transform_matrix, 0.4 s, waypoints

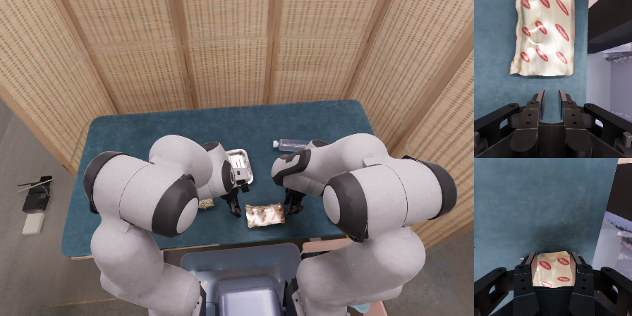R 315 -173 63, -23 23 -95, -97 -9 21, 42. L 299 25 63, -31 -27 -91, -93 -8 35, 18. Camera -139 25 1130, 54 0 -84, -2 -100 -1
right matrix: 0.039 -0.974 -0.225 0.315 -0.970 -0.091 0.225 -0.173 -0.240 0.210 -0.948 0.063; gripper: 0.042
left matrix: 0.169 -0.935 -0.312 0.299 -0.959 -0.083 -0.272 0.025 0.228 0.345 -0.910 0.063; gripper: 0.018

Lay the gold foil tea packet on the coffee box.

right matrix: 0.027 -0.976 -0.215 0.315 -0.971 -0.077 0.228 -0.174 -0.239 0.202 -0.950 0.025
left matrix: 0.164 -0.936 -0.312 0.303 -0.959 -0.078 -0.271 0.014 0.229 0.344 -0.911 0.025
